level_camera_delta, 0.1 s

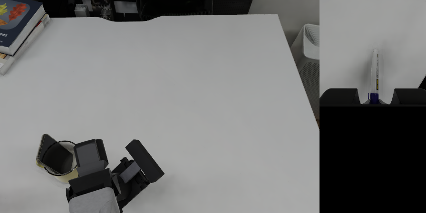R -82 695 170, 35 87 35, 61 8 -79, 13. Camera 771, 0 86 52, 100 -1 0

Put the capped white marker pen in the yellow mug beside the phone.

R476477513494509526487
